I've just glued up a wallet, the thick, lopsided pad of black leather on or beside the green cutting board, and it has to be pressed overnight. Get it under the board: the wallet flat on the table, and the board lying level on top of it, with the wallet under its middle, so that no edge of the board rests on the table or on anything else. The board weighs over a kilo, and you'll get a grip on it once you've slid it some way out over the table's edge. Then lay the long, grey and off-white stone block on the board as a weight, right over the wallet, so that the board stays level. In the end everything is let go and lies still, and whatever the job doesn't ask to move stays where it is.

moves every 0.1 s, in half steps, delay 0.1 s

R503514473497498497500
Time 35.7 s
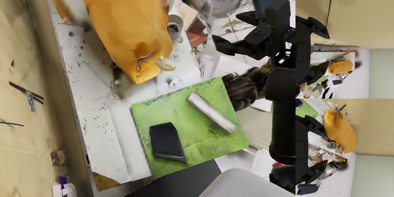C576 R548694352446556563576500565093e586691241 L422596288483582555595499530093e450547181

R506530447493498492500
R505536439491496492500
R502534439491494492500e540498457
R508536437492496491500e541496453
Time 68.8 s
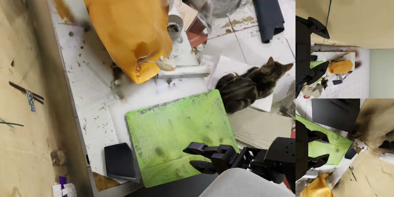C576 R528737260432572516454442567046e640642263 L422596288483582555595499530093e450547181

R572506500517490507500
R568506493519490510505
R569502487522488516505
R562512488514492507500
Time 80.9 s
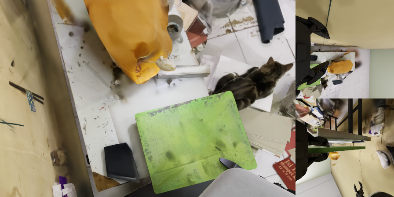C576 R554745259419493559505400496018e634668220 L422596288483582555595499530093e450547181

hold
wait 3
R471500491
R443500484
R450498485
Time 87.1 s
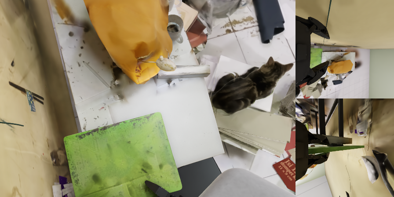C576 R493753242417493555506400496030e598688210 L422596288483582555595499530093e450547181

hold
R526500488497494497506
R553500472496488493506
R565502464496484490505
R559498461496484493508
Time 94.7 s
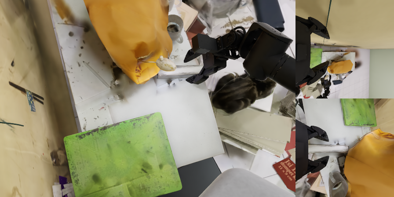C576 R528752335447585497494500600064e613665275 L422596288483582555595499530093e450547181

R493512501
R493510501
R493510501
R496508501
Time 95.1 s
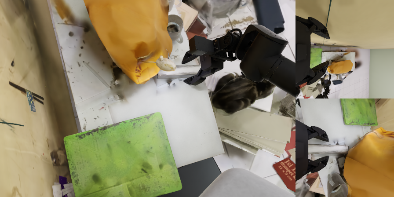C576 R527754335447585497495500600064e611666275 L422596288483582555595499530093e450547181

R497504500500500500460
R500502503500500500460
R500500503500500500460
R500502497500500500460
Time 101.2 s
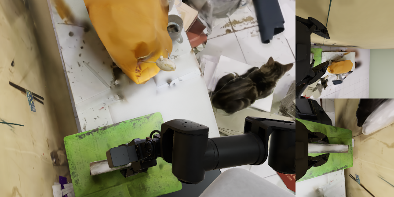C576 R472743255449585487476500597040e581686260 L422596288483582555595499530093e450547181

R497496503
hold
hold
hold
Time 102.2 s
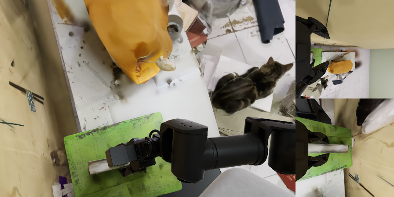C576 R471744256448585488476500597040e581686259 L422596288483582555595499530093e450547181

R504518499
R507520499
R507520499
R506514498
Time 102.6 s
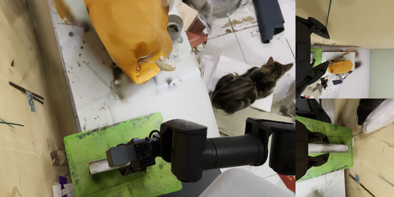C576 R471746256448585488476500597040e582686259 L422596288483582555595499530093e450547181

R506508498
R505506496
R505506496
R505506496
R503506497
R504504499
R504504499
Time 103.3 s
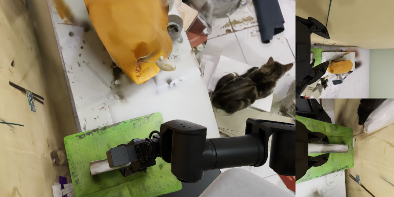C576 R472747256448585488476500597040e582686259 L422596288483582555595499530093e450547181

hold
hold
hold
R500500500500498500525
R500500500500498500525
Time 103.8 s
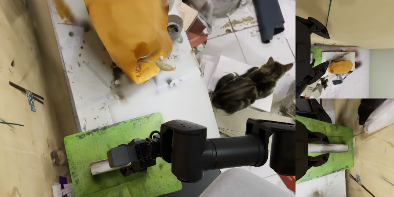C576 R472747256448585487476500597041e582686259 L422596288483582555595499530093e450547181

R501502502499500498522
R507508499499500496510
R506506500
hold
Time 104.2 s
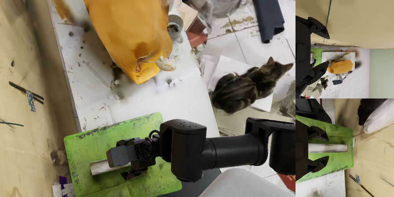C576 R472747256449585487475500597064e582686260 L422596288483582555595499530093e450547181

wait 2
R525460510500500500507
R548420522500500500507
R550396533501500504512
R550396530503500503509
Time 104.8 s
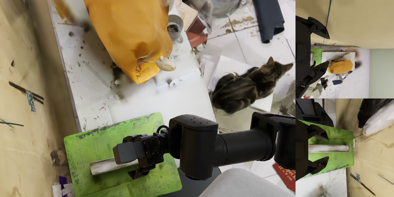C576 R480735258450585486475501597072e586684263 L422596288483582555595499530093e450547181

R528438520503502503506
R502476509
hold
hold
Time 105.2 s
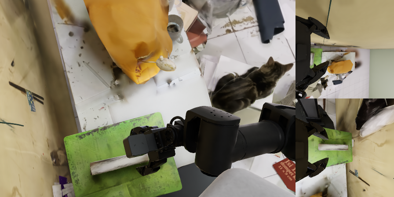C576 R484727261449585487476500597078e589681267 L422596288483582555595499530093e450547181

hold
hold
hold
hold
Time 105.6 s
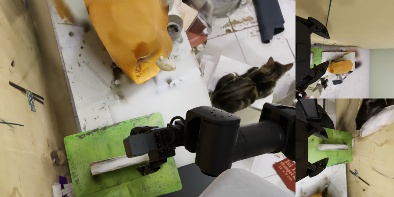C576 R484727261448585487476500597078e589681266 L422596288483582555595499530093e450547181

hold
hold
hold
hold
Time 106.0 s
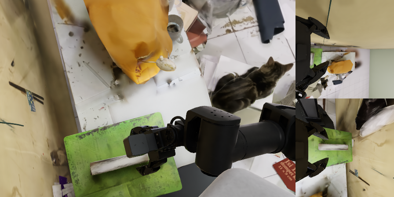C576 R484727261448585487476500597078e589681266 L422596288483582555595499530093e450547181

hold
hold
hold
hold
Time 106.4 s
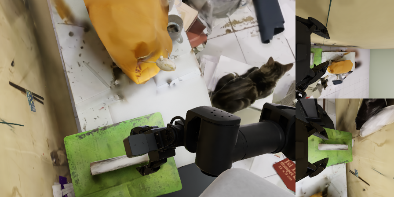C576 R484727261448585487476500597078e589681266 L422596288483582555595499530093e450547181

done
